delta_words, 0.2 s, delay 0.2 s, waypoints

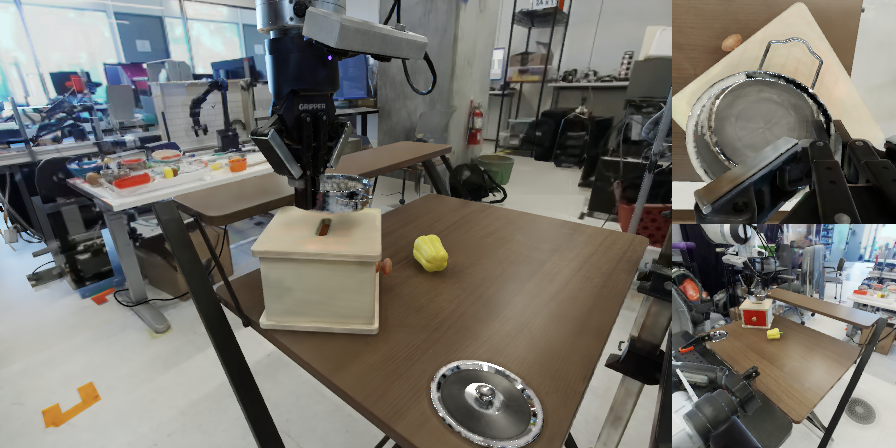R -38 125 397, -3 100 -3, -65 -4 -76, 9. Camera 287, -1 37 93, 100 4 0

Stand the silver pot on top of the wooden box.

R left 20 down 28 tipaway 2 cw 1 tipright 2 close 9
